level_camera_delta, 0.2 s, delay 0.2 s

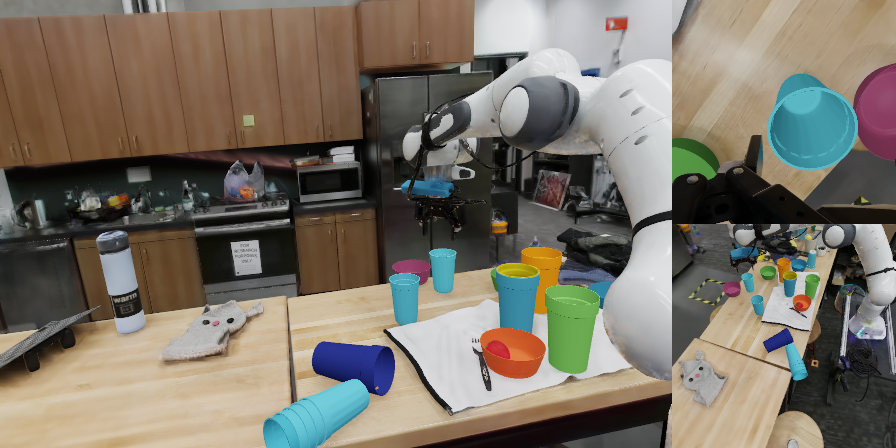R 266 331 1059, -2 100 1, -71 -2 71, 88. Camera 493, -2 24 97, 100 9 0

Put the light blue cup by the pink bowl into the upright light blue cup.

R504515502499499498501
